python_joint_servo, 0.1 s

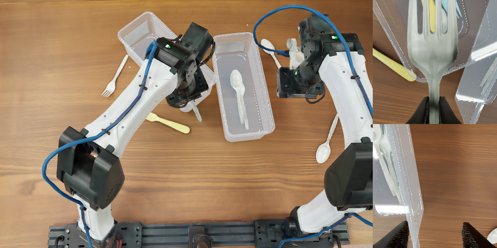R joints 1 102 88 -72 -3 2, 344 -239 149, 6 6 -100, -2 -100 -6, 44. L joints -35 111 102 -69 2 -53, 343 17 151, 12 -13 -98, 34 -93 17, 8. Camera 21 29 903, 31 0 -95, -2 -100 0
right.servo_j([0.018, 1.777, 1.541, -1.256, -0.058, 0.032])
right.gripper.move(0.044)
left.servo_j([-0.603, 1.937, 1.773, -1.211, 0.037, -0.931])
left.gripper.move(0.008)

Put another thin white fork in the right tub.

right.servo_j([-0.104, 1.709, 1.445, -1.254, -0.056, 0.042])
right.gripper.move(0.045)
left.servo_j([-0.686, 2.010, 1.919, -1.203, 0.047, -0.928])
left.gripper.move(0.000)
